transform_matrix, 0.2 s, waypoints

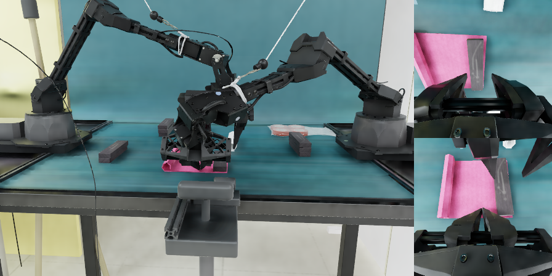R -179 10 15, 72 0 -70, -1 -100 -1, 0. L -110 -43 50, 0 -4 -100, 4 -100 4, 50. Camera -936 -62 265, 97 7 -23, 7 -100 0
right matrix: 0.695 -0.012 0.719 -0.179 -0.015 -1.000 -0.002 0.010 0.719 -0.009 -0.695 0.015; gripper: 0.000
left matrix: 0.999 0.037 -0.005 -0.110 0.037 -0.999 -0.037 -0.043 -0.006 0.037 -0.999 0.050; gripper: 0.050

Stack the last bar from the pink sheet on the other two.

right matrix: 0.695 -0.010 0.719 -0.179 -0.004 -1.000 -0.010 0.007 0.719 0.004 -0.695 0.006
left matrix: 1.000 0.030 0.003 -0.112 0.030 -1.000 -0.009 -0.036 0.002 0.009 -1.000 0.017; gripper: 0.051
